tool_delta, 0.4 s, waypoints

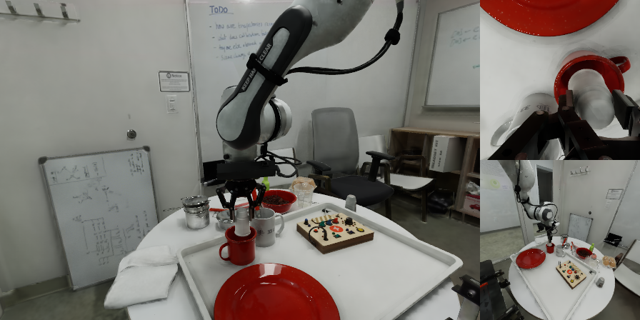R -6 309 581, 0 100 -1, -100 0 -7, 39. Camera 450, -1 25 97, 100 4 0

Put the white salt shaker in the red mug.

R491505546499498500461
